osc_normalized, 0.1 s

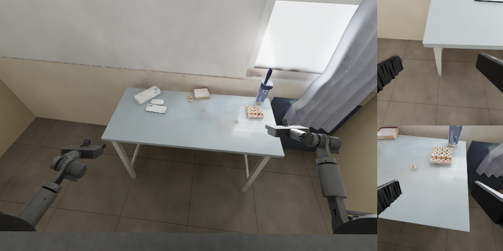R 719 -509 212, 76 1 -65, 2 -100 1, 96. L 629 528 132, 74 -1 -68, -3 -100 -1, 96. Base. Camera 62 -2 1008, 64 -1 -77, 1 -100 1

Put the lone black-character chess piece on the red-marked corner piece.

[0.000, 0.000, 0.000, 0.000, 0.000, 0.000, -1.00, 0.000, 0.000, 0.000, 0.000, 0.000, 0.000, -1.00, 0.030, -0.009, 0.013]
